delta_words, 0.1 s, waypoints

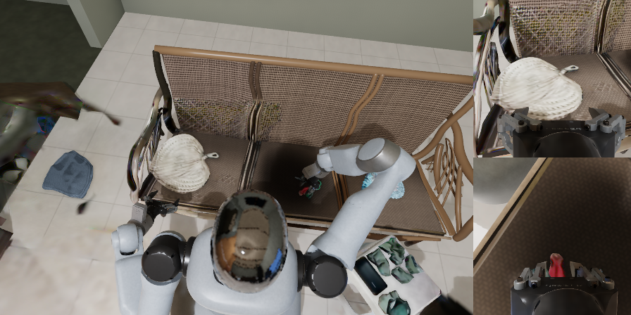R 354 1256 537, -13 99 -6, -46 -1 89, 40. L -264 1132 457, 28 57 77, 94 -2 -33, 102. Camera 1285, 2 87 49, 100 -2 0

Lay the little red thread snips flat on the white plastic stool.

R left 1 down 14 near 1 tipaway 0 close 35
